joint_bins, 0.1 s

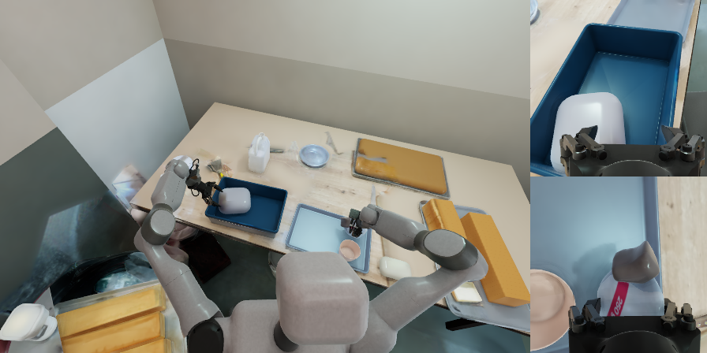R joints 86 46 -152 102 66 -26 -24, 501 -438 92, 30 -13 -95, 86 -39 33, 72. L joints 129 56 -67 -44 -75 -14 79, 624 270 197, 3 -60 -80, -100 2 -5, 89. Camera -73 71 1213, 64 -3 -77, -2 -100 2

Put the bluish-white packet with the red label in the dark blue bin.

132 133 128 129 120 134 123 91 128 128 128 128 128 128 128 255
